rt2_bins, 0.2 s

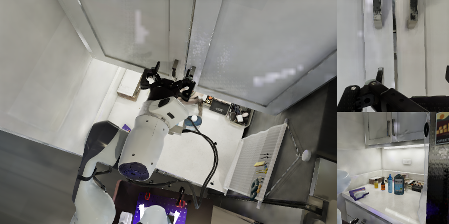R 559 38 801, 95 -9 -31, 9 100 0, 87. Camera 224 -11 1433, 29 6 -95, 19 -98 0

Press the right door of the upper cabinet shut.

0 121 129 128 128 128 128 0
